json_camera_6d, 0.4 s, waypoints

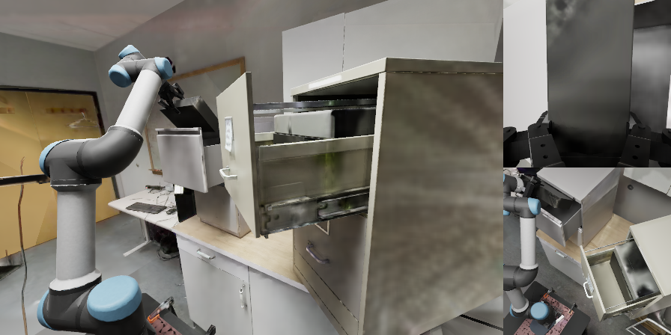R -347 -301 1003, 55 58 60, -42 81 -40, 53. Camera 669, -6 -97 -23
{"arm": {"position": [-0.347, -0.301, 1.003], "rotation": [0.719, 0.029, -0.695, -0.420, 0.814, -0.401], "gripper": 0.053}}

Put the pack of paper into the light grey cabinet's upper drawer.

{"arm": {"position": [-0.293, -0.174, 1.090], "rotation": [0.743, -0.007, -0.669, -0.570, 0.515, -0.640], "gripper": 0.012}}
